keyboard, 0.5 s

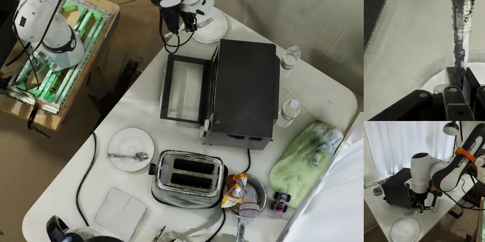R 20 1330 810, 1 100 -1, -36 2 93, 9. Camera 1449, 0 95 31, 100 0 0

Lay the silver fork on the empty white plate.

> d27 f20 w44 q3 x9
